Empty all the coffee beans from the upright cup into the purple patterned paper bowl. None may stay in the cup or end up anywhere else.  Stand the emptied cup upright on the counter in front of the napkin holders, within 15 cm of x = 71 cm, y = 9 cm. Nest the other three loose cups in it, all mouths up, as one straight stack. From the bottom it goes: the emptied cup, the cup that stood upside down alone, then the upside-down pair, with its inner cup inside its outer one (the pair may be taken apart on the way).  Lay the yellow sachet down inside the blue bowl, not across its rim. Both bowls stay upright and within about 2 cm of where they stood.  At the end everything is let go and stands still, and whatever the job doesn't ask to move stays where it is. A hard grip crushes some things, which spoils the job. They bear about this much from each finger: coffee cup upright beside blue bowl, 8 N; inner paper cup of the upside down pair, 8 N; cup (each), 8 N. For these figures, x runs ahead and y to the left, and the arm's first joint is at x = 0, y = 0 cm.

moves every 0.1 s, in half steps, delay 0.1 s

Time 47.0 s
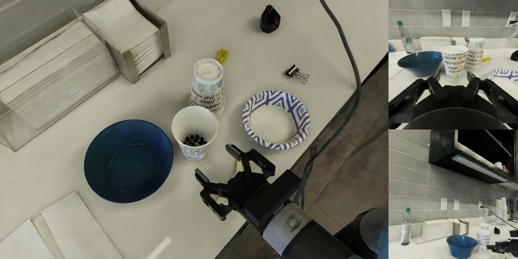C563 R505622294438528574577500564073

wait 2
R494504508
R486508517
R480512525
R477516531
R477516531
R475518532
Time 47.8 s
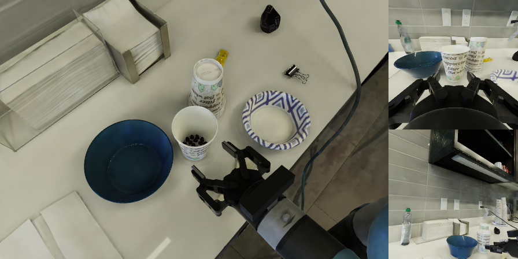C563 R503623297438527574577500564073

R474516531
R475516529
R477514528
R480512523
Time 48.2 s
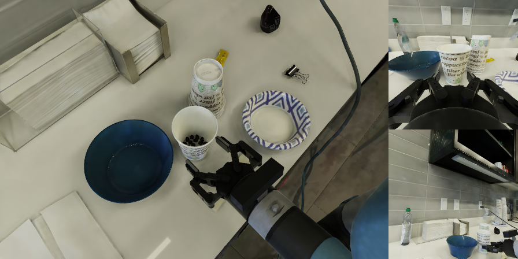C563 R500625300438527574577500564073

R481512521
R483510520
R484510519
R484508519
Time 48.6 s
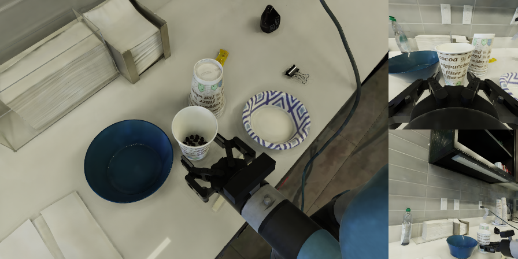C563 R498626303438527574577500564073

R486508517
R488508516
R489508515
R489506512
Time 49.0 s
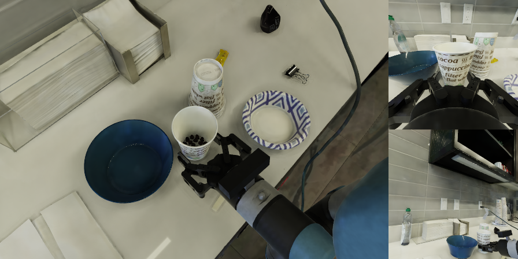C563 R496627305438527574577500564073

R491506511
R492506509
R492506509
R494504508
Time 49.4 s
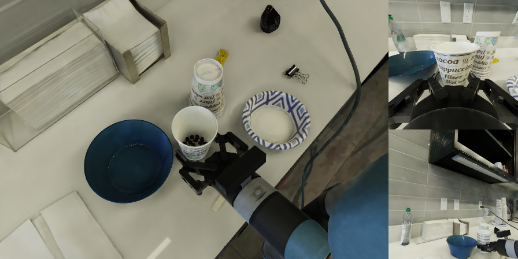C563 R495627306438527574577500564073

R494504508
R494504508
R495504507
R495504507
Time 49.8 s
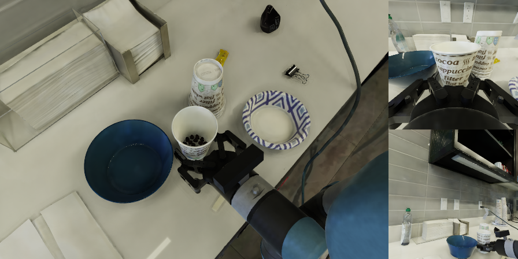C563 R494628307438527574577500564073

R495504507
R495504507
R495504507
R494504505
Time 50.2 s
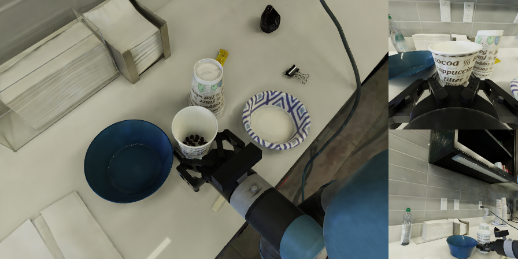C563 R494628308438527574577500564073

R494504505
R494504505
R497504505
R498504504
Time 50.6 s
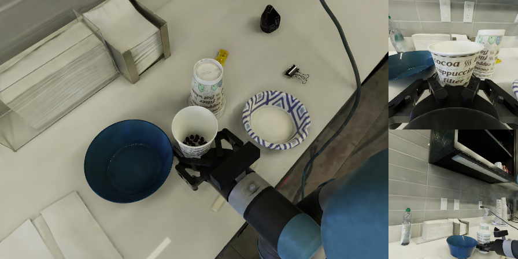C563 R493628309438527574577500564073

R500502503
R498502501
hold
R498502501500500500490
R500502500500500500490
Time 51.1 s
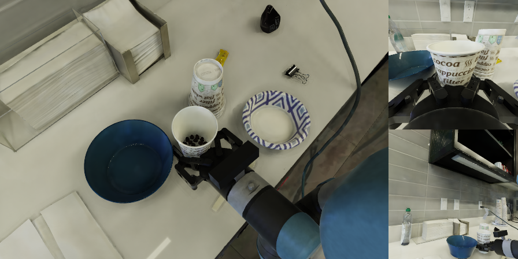C563 R493628309438528574577500564073

R500500500500500500490
hold
R500500500500500500495
hold
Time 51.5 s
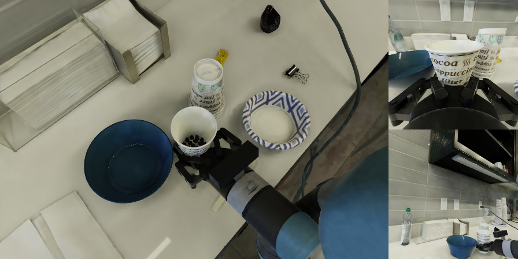C563 R493629309438528574577500564063

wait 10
R509474498497500500500
R520450496496500501500
R535424491489500502500
R549408489483502502500
R553422488477502501500
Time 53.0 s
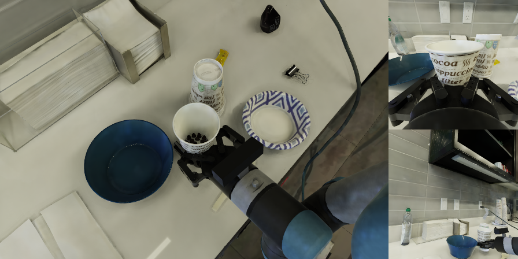C563 R495623308438530573577502564063

R553440488473502502500
R553460488473502502500
R550472488471502504500
R543482489477502504500
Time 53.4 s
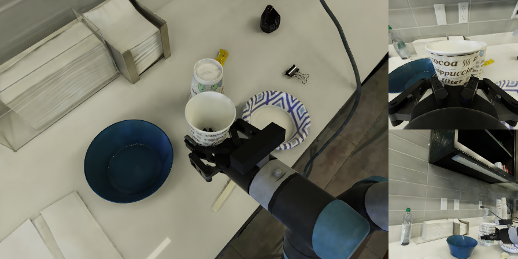C563 R501616307439537570577510563063

R543488489476502503500
R545494490474502504500
R547498491471504504500
R549500489471504504500
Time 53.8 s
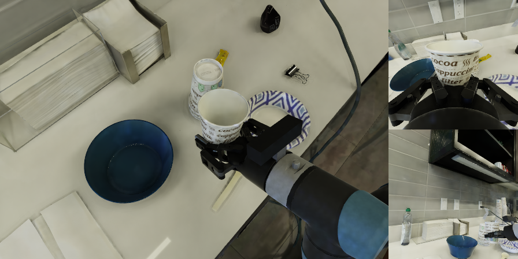C563 R507614306439543566578517561063

R537500491476502503500
R539502490476502503500
R540502492476502503500
R545502490473502502500
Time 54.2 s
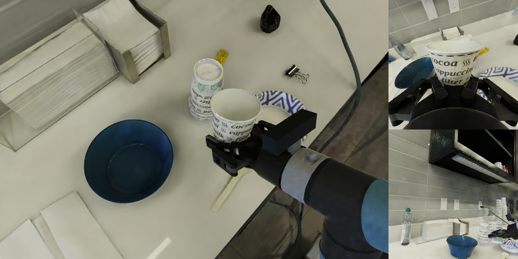C563 R511615305439550562578524558063

R546502489471504504500
R537500491477502504500
R539502490476502503500
R539502490474502504500
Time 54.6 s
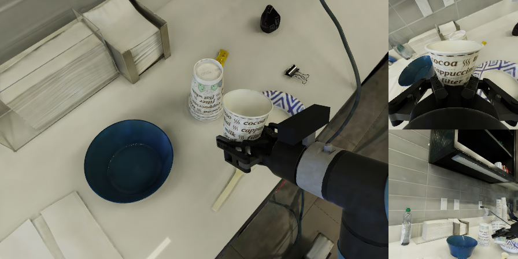C563 R516615304439556556578532554063

R543502489473502502500
R546502489471504504500
R537500491477502504500
R536500490479502503500
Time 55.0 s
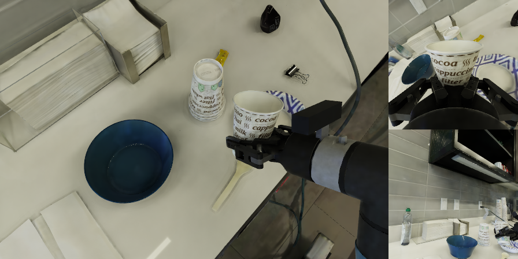C563 R521615303439561550578538549063

R535502491479502503500
R535502491479502503500
R533502490479502503500
R532502491480502501500
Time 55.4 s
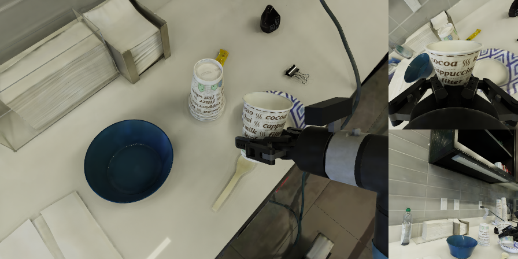C563 R525616302439565545578543545063

R529500491481502503500
R524500495486502502500
R523498496489502502500
R520498496489502502500
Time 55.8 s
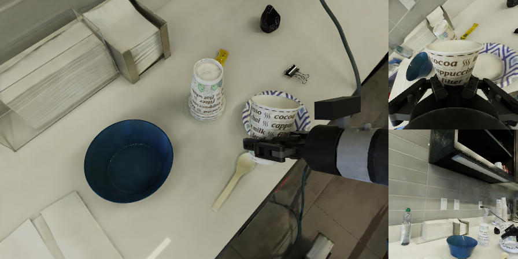C563 R529616301438568541578547540063

R519498497489500502500
R517498498489500502500
R517498498490500501500
R516496500491500502500
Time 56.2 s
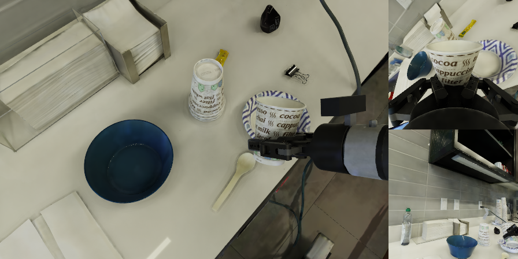C563 R531616301438569537578550538063

R514496498493502501500
R513496499493502501500
R513496499
R510496499496500501500
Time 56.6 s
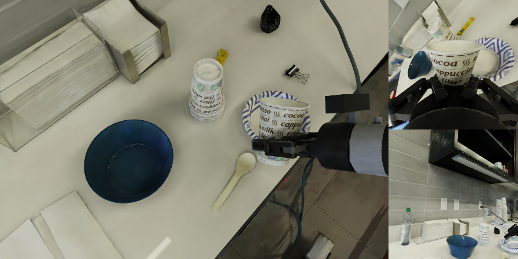C563 R532616300438570535578551535063

R510496499496500501500
R508496501
R508496501496500501500
R508496501
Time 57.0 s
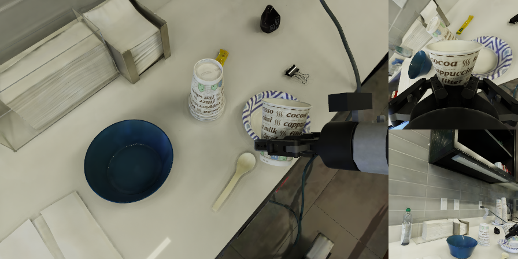C563 R533616300438571534578552534063

R508496501496500501500
R507498499493502501500
R506498498489502502500
R505498496486502502500
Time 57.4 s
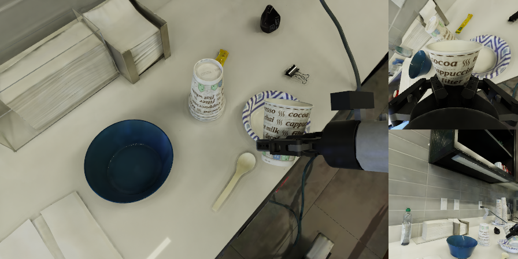C563 R534617300438572532578553533063

R505498496484502503500
R505498496486502502500
R503496497491502502500
R502496499
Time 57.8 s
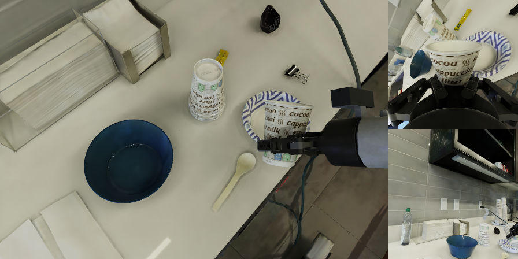C563 R534617299438573528578556529063

R501496502
R501496502
R501496502
hold
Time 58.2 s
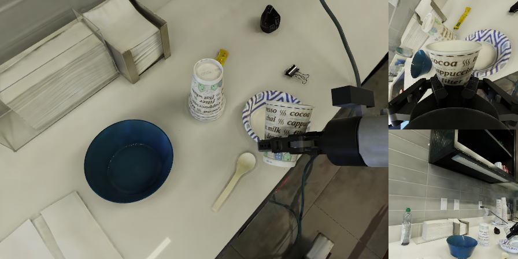C563 R535616299437573527578556528063

hold
hold
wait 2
R500502497484500500500
R500502494470502502500
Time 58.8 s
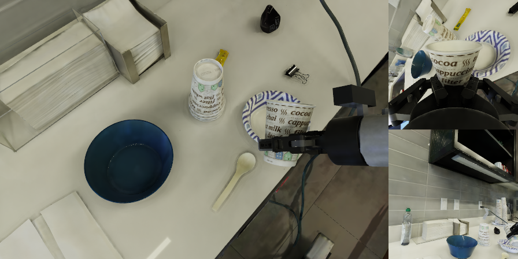C563 R535616299437573527578556528063

R499502490456502504500
R498502486446504505500
R497500484439504506500
R494500484436506505500
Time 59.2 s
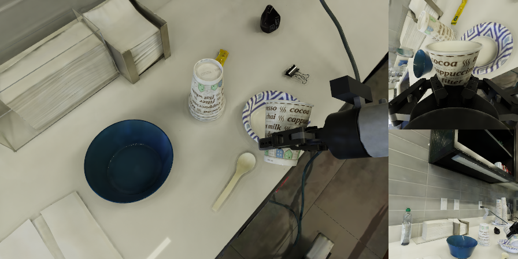C563 R535616298436576514577562516063

R494498487434506507500
R495496488434506507500
R496494493437506507500
R496494495441506506500
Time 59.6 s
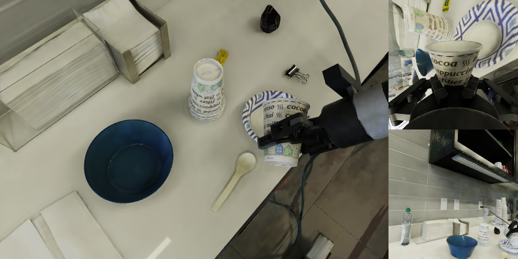C563 R534616296434575495576565497063

R498494501447504506500
R497494505451504505500
R499494508456504504500
R499494511457504505500
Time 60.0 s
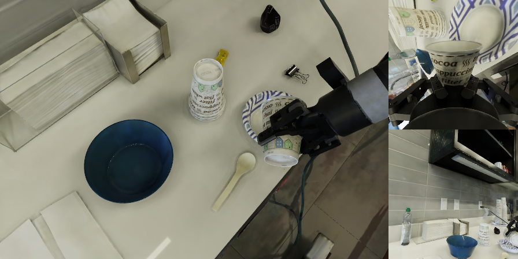C563 R534615297433571480574565481063

R501494513459504504500
R499492514459504504500
R500492516459504504500
R499490517457504503500
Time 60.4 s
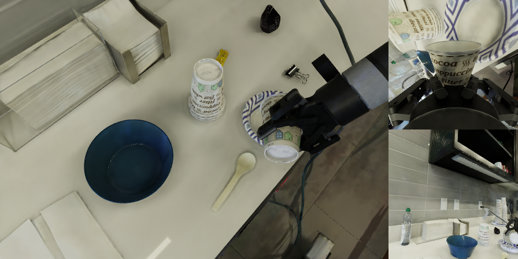C563 R534614298431566470572562469063

R500488518456504504500
R500488518456504504500
R501486520457504505500
R503486521457504505500
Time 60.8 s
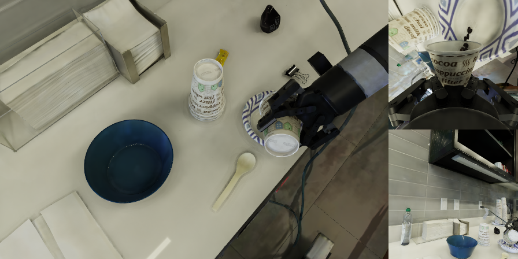C563 R534612300429558460571556457063

R503484521459504504500
R503482524459504504500
R503482524459504504500
R503482524459504504500
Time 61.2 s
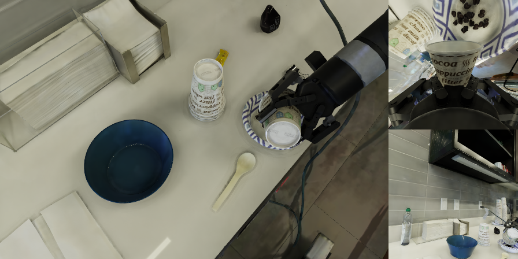C563 R534610303428549452569549447063

R504478526456504504500
R505474527456504504500
R505454533450504506500
R506434537444504506500
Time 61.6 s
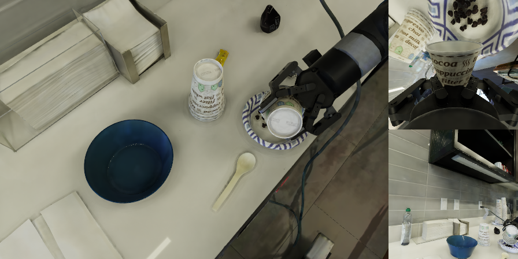C563 R534607306426539445567540438063

R506410534444504506500
R506394532444504506500
R504368526444504506500
R500348521444506506500
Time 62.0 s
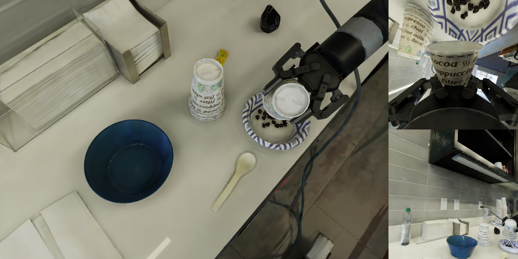C563 R535596310424523439565526429063

R483354523447504506500
R466366524451504505500
R456404525463504503500
R450438522474502501500
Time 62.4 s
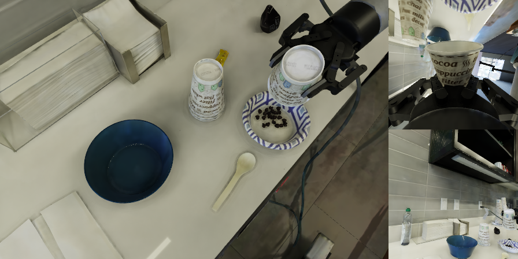C563 R533579313422508438563512423063

R449464520483502502500
R449482518489500502500
R451490516491500502500
R449496515493500501500
